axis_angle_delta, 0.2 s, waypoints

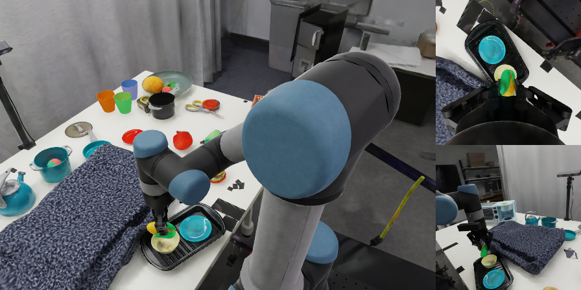R 374 37 124, 0 0 -100, -60 80 0, 32. Camera -49 472 892, 38 -67 -64, -87 -50 0

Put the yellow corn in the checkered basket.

position: 5.4 -8.1 2.2; rotation: 0.12 0.70 -0.71 0.4; gripper: 0.0
